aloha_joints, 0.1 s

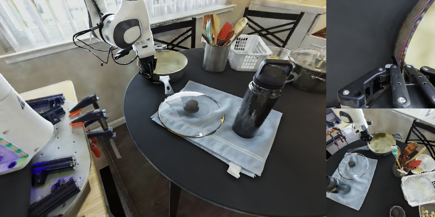R joints 24 39 2 -133 6 182 78, 476 226 53, 14 9 -99, 84 52 17, 6. Camera 210 -402 481, 33 65 -69, 87 -49 -4
[0.414, 0.686, 0.043, -2.327, 0.109, 3.183, 1.357, 0.07]

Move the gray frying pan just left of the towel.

[0.438, 0.683, 0.027, -2.375, 0.131, 3.240, 1.383, 0.00]
